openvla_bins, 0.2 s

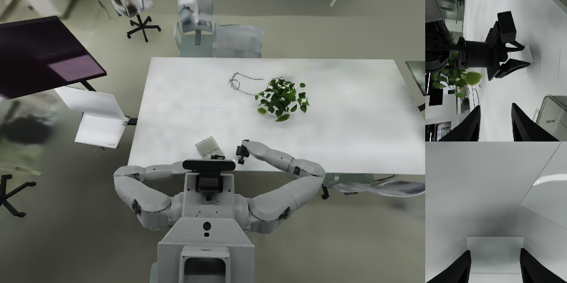R 236 106 1391, 3 38 92, -97 -23 12, 47. L 75 126 1238, 85 -25 46, -22 62 76, 30. Camera 1339, -1 -38 -92

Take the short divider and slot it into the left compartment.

128 127 127 128 129 127 124 130 129 128 126 129 129 90
